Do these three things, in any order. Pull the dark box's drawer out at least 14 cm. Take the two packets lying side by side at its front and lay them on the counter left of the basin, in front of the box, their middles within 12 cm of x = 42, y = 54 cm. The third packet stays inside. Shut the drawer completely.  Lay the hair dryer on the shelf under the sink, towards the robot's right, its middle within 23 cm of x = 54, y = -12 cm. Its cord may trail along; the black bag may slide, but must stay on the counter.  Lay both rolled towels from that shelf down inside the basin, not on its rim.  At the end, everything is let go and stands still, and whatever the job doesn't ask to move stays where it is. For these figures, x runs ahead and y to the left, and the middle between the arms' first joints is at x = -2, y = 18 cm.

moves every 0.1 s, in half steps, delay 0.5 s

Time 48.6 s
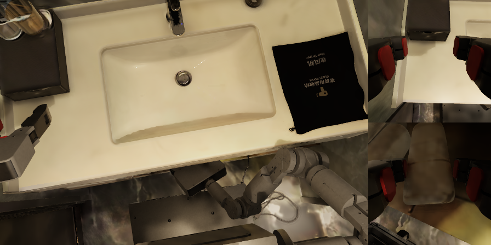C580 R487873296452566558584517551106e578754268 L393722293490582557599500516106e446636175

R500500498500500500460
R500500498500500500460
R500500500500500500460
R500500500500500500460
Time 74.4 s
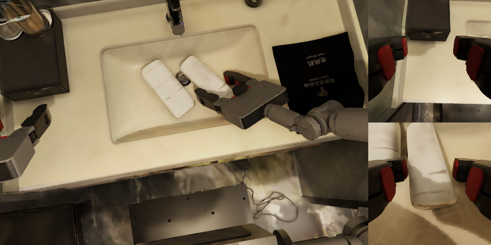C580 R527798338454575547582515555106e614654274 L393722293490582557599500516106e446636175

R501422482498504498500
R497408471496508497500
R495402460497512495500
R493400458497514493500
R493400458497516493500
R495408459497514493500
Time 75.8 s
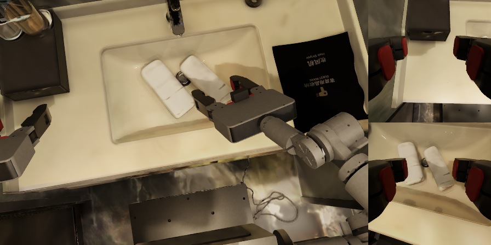C580 R526751321471581550592510537106e601628222 L393722293490582557599500516106e446636175

L497526516488502498500
L495546526478504498500
L494560533472506497500e429482599
L492566533470506497500e424492606
L488564532470506499500
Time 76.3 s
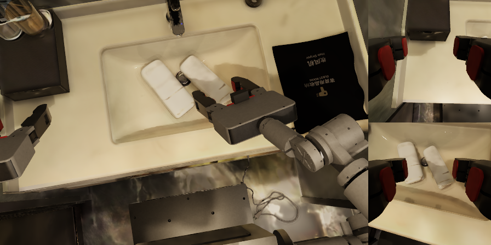C580 R525750320471582550592509537106e600628220 L393723293490582556599501516106e444635178

L495560530472506497500
L495556528476504496500
L494544521480502498500
L495536515484502499500
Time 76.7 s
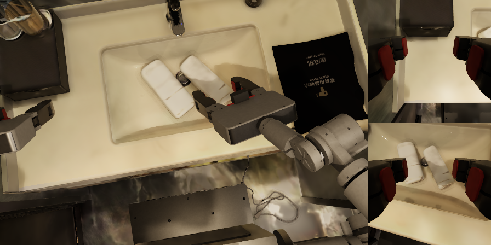C580 R525750320471582550592509537106e600628220 L391733300494591541599501512106e434634196

L499520506492502499500
L500508498
hold
hold
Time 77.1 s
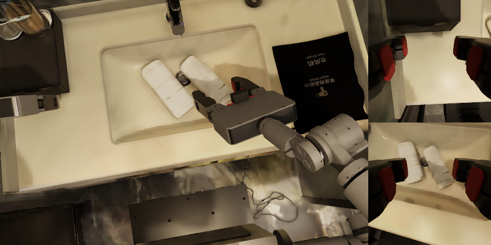C580 R525750320471582550592509537106e600628220 L391743306497597526600501508106e425638215

hold
hold
L515504505
L529510507
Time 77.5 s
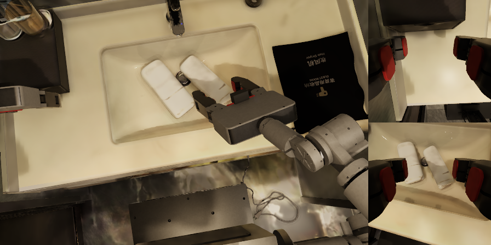C580 R525750320471582550592509537106e600628220 L391747308497598521600501507106e422642222

L547516512
L562520515
L546516514
L524512513500498500500
L507512516
L498510520
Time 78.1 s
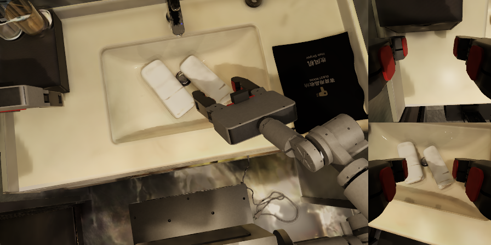C580 R525750320471582550592509537106e600628220 L395748309497598521600502508106e425643222

L497510518e498518522
L497510518e500518522
L500506510
hold
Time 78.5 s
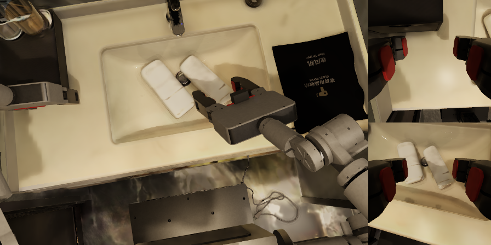C580 R525750320471582550592509537106e600628220 L403751312497598521600501508106e428645224

hold
hold
hold
hold
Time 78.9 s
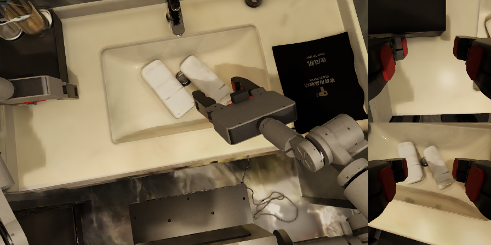C580 R525750320471582550592509537106e600628220 L402753316497598521600501508106e428648227

L502502502
L505504505
L503506505
L502508502
L500508500
L500506502
L500504498
L501502494
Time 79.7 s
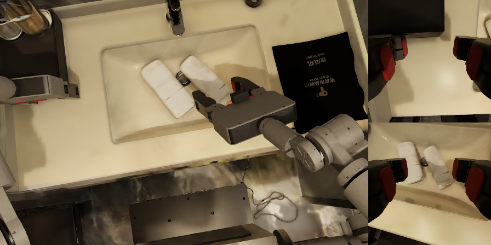C580 R525750320471582550592509537106e600628220 L402754316497598521600501509106e428648228

L500500500500500500500
L500500500500500500500
L504510501
L501502506
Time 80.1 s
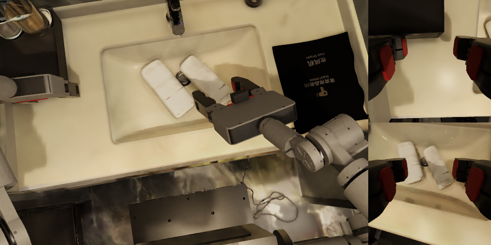C580 R525750320471582550592509537106e600628220 L402754317496598522600502509106e429648228

L498500512
L496500520
L498502514e490508512
hold
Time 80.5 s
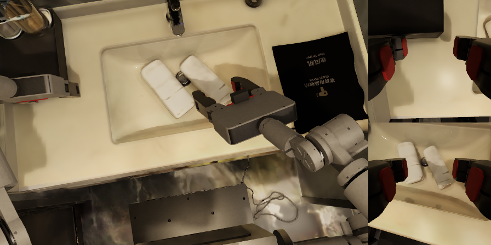C580 R525750320471582550592509537106e600628220 L402754317496598522600502509106e428648228

hold
hold
hold
L500500500
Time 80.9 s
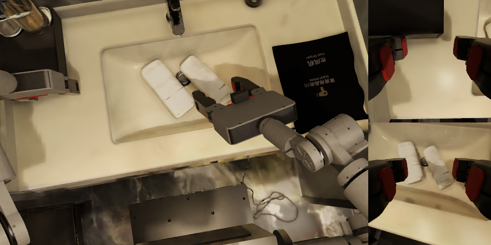C580 R525750320471582550592509537106e600628220 L402754319496598521599501511106e427650230

L500500498
L501500496
L501500494
L501500494
L501500494
L501500496
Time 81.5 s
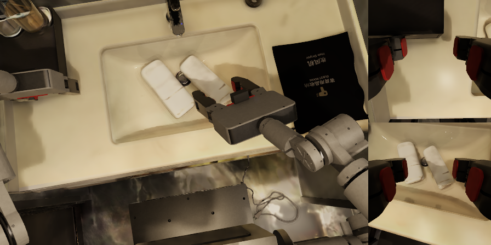C580 R525750320471582550592509537106e600628220 L402754319497598521599501510106e426650230

L501500496
L501502494
L501500494
L501500494
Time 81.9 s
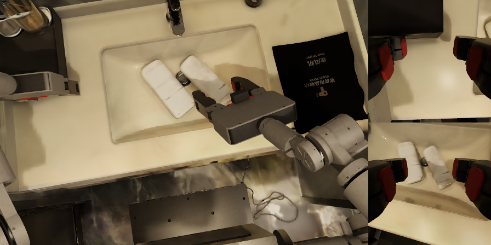C580 R525750320471582550592509537106e600628220 L402754318497598522600502508106e427649229

L501500494e513502498
L501500494e513504498
L503502494
L503500494
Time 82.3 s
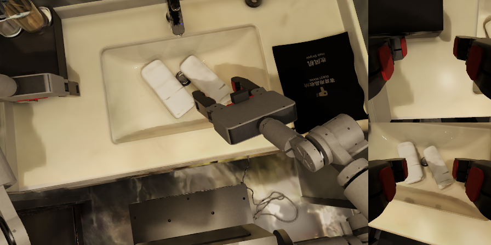C580 R525750320471582550592509537106e600628220 L402754318497598522600502508106e428648228

L501500494
L501500494
hold
hold
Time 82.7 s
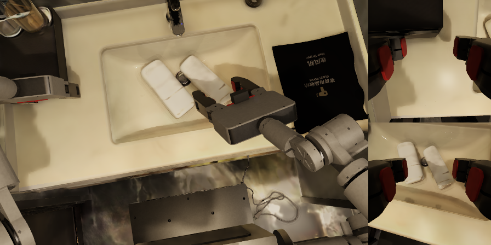C580 R525750320471582550592509537106e600628220 L402754316497598522600502508106e430648228

hold
hold
hold
L503500482
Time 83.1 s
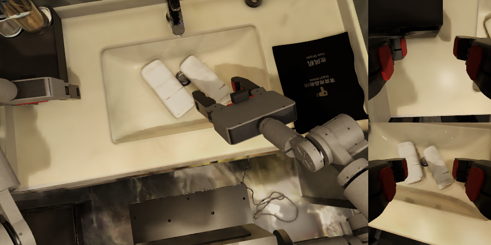C580 R525750320471582550592509537106e600628220 L403754315497598522600502508106e431648227

L506500469
L508500455
L510500443
L511498441
L508498443
L508496445e508472443
L510498443e503472440
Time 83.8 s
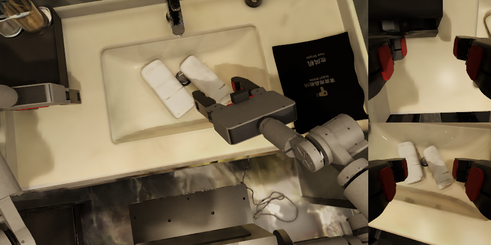C580 R525750320471582550592509537106e600628220 L404754311497598522600501509106e433646223

L508498443
L508498443
L508498447
L509498449e496482444
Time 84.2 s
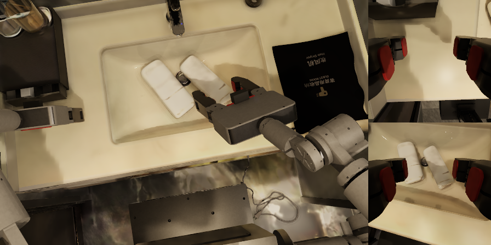C580 R525750320471582550592509537106e600628220 L407755296497598521600501508106e440641211

L506490469e483482458
L501484486
L496468501
L490454508
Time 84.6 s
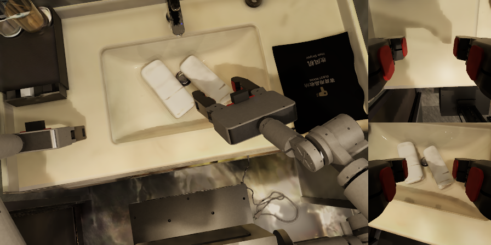C580 R525750320471582550592509537106e600628220 L409755283497598521600501509106e442637199

L471460535504500501500
L453472559506500501500
L445478569508498501500
L444478571508498501500
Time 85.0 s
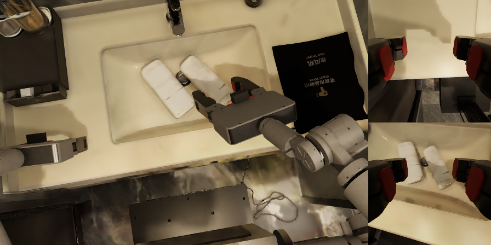C580 R525750320471582550592509537106e600628220 L410752278497598520600501508106e440635194

L447478570508498501500
L449480566506500499500
L463486548504500499500
L474492534504500501500
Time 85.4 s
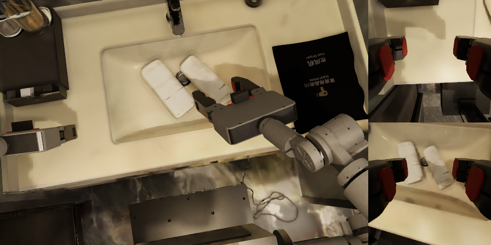C580 R525750320471582550592509537106e600628220 L401744289496597525600502509106e434634199

L487496516
L497498504
hold
hold
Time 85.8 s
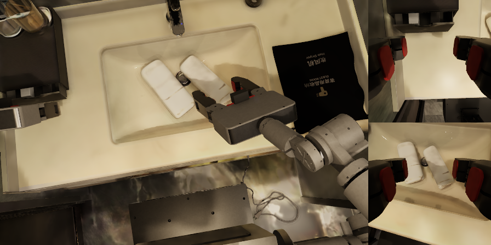C580 R525750320471582550592509537106e600628220 L390740303495595530599502510106e427635207

hold
L513510508498500500500
L525520517494500499500
L542532526490500498500
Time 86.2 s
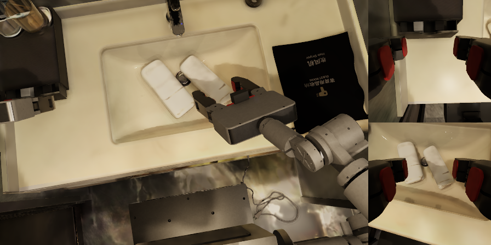C580 R525750320471582550592509537106e600628220 L389739304495595530600502510106e425636210

L557542533488502498500
L552542530488502498500
L540536526490502498500e513540553
L521530518e514530535
L508528514
L501516508
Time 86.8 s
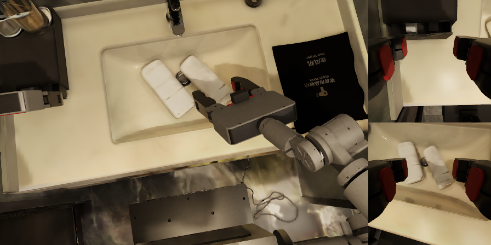C580 R525750320471582550592509537106e600628220 L395744309496596526600502509106e425639216

L499504504
hold
hold
L500504500
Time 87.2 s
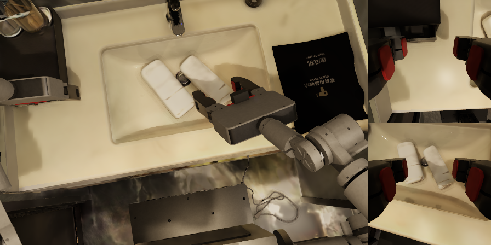C580 R525750320471582550592509537106e600628220 L403751315498598521600500508106e427646226

L500506500
hold
L500504500
L500506500
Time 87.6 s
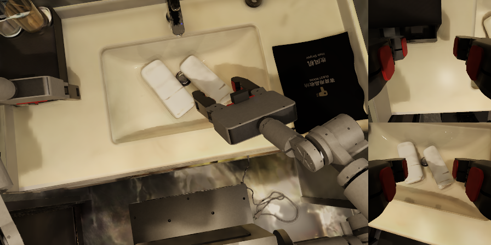C580 R525750320471582550592509537106e600628220 L403752315498598521600501508106e427647227

L500504498
L501502496
L499502494
L499502492e514502499
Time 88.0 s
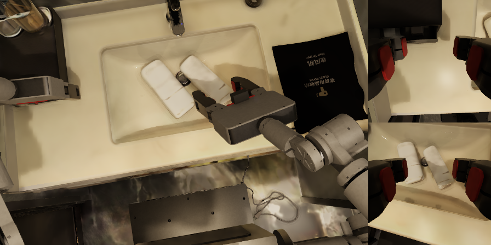C580 R525750320471582550592509537106e600628220 L403753316497598521600501508106e427647226

L501502492e514502499
L503502492
L501502492
L501500492
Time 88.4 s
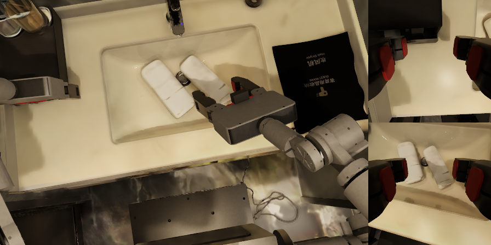C580 R525750320471582550592509537106e600628220 L403753316497597522600501507106e428647226

L501502492
L501502494
hold
hold
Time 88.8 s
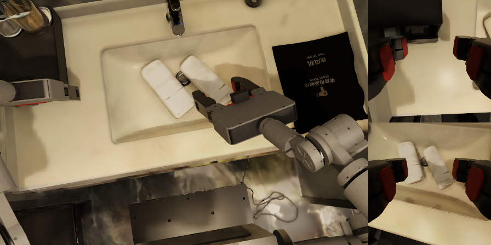C580 R525750320471582550592509537106e600628220 L403753314497597522600501507106e430646225

hold
hold
L499502496
hold
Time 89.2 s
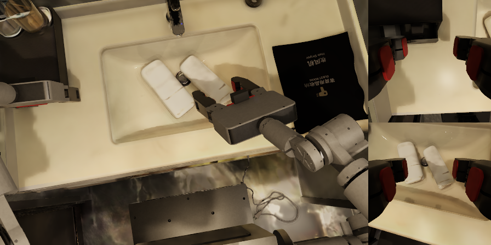C580 R525750320471582550592509537106e600628220 L403753314497597522600501507106e430646225

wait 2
L502502490
L503504482
L506504467
L509502453
L508500445
L511500441
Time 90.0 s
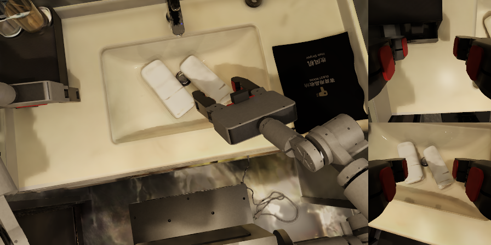C580 R525750320471582550592509537106e600628220 L403753313497597522600501507106e431646224

L511502439
L511502437
L511500439e507476438
L509500441e499474437
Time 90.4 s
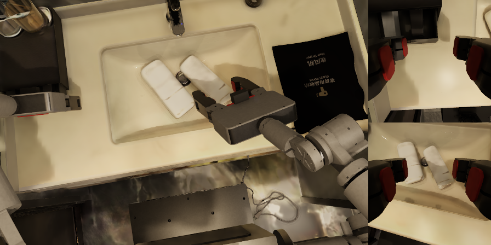C580 R525750320471582550592509537106e600628220 L404753305497597523600501507106e436642216

L508500447
L508500457
L502482478
L499466494e485490483
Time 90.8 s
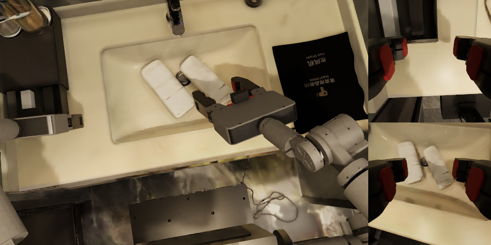C580 R525750320471582550592509537106e600628220 L407754291497598522600501507106e440639206

L485462516502498500500e470488499
L469462537504498501500
L451466558508498501500
L439472568510498502500
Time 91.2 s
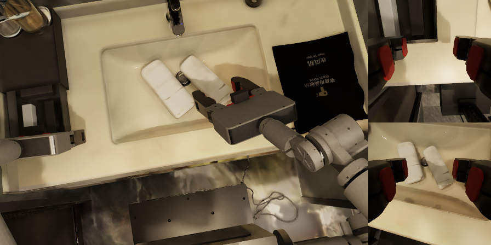C580 R525750320471582550592509537106e600628220 L409753283497598522600501507106e441636198

L439474570508498501500
L441476567508500501500
L459484549506500501500
L471488535504500501500
